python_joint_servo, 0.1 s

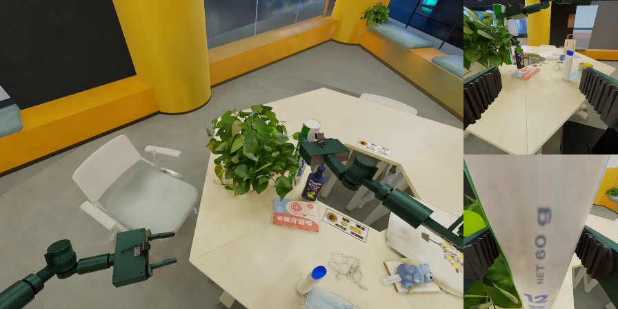R joints -67 61 60 -75 -37 24 76, 750 -320 387, 97 15 -21, 16 -99 1, 68. L joints 87 77 -80 -62 -116 59 118, 334 199 273, 26 -96 -10, -97 -26 0, 80. Torso joints 177. Base. Camera 61 0 1003, 69 0 -73, 0 -100 0
right.servo_j([-1.166, 1.065, 1.054, -1.312, -0.638, 0.416, 1.331])
right.gripper.move(0.068)
left.servo_j([1.516, 1.345, -1.399, -1.078, -2.030, 1.022, 2.061])
left.gripper.move(0.080)
torso.move(0.177)
base.move(0.000, 0.000, 0.000)

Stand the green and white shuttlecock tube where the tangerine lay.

right.servo_j([-1.188, 1.041, 1.039, -1.387, -0.616, 0.459, 1.325])
right.gripper.move(0.026)
left.gripper.move(0.079)
